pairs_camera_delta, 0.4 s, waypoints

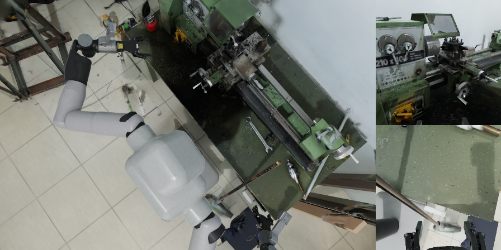R 356 418 1206, 17 -35 92, 80 59 8, 70. L -186 -359 1161, 95 -6 30, 12 98 -18, 70. Camera 1329, 0 -17 -99

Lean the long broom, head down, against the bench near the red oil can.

R: position x=-77 y=+22 z=+151 rotation rx=-9.1 ry=+9.0 rz=+5.0
